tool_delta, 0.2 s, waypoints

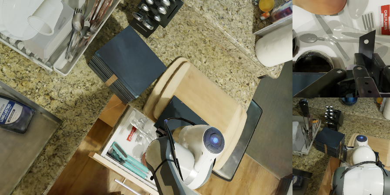R 435 945 30, 2 100 4, -82 0 57, 17. Camera 1000, 36 92 18, 93 -36 0

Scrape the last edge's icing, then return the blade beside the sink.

R467491465501502507483
